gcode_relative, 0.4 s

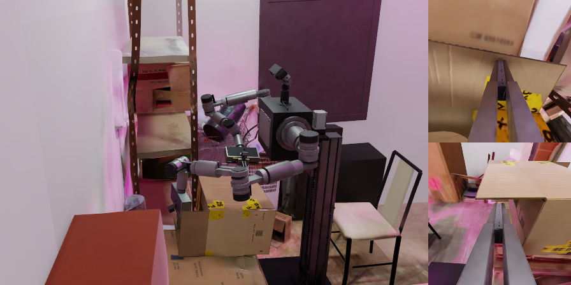R 200 141 271, 1 95 -32, 100 2 9, 0. L 517 276 103, 9 -7 -99, 25 -97 9, 0. Camera 527 1773 1033, -10 -93 -34, -99 11 0

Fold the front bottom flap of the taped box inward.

T1 G91 G1 X-2.3 Y8.9 Z14.4 A0.5 B-0.1 C1.3 S0.0
